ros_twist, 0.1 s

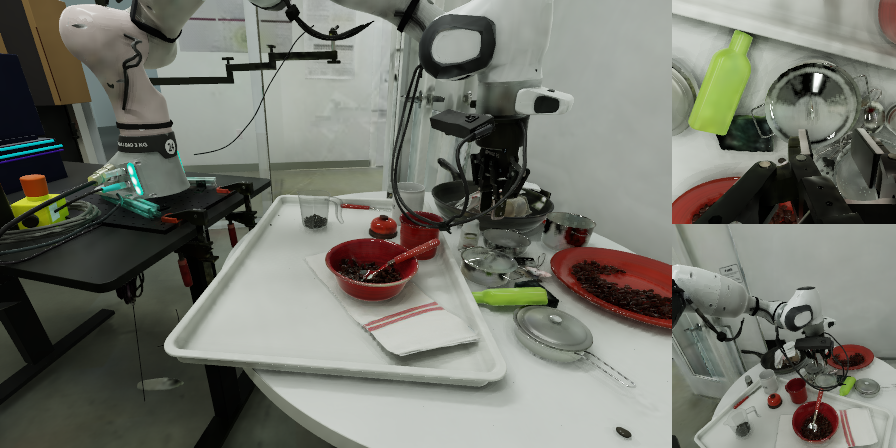R 771 -61 144, 8 2 -100, -40 92 -1, 30. Camera 636 -673 362, -22 89 -41, 97 25 0

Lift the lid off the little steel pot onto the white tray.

twist: {linear: {x: 0.000, y: 0.000, z: 0.000}, angular: {x: 0.00, y: 0.00, z: 0.00}}
gripper: {position: 0.030}
